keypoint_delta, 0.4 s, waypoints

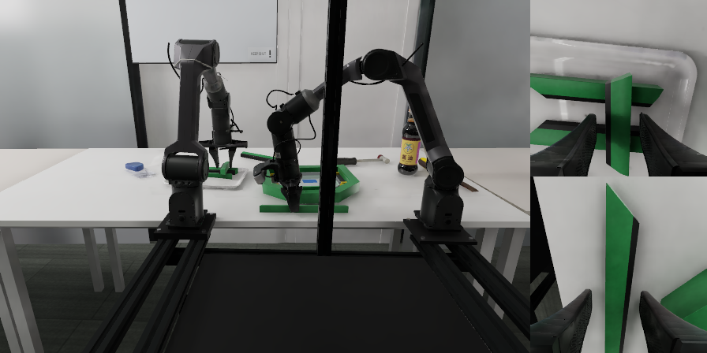R 73 363 843, 16 99 0, 1 0 100, 44. L -142 337 1131, 1 99 13, 100 -1 -5, 38. Camera 386, 0 32 95, 100 1 0

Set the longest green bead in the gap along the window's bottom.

R502502500498500496499500505 L499502499506501497497501497
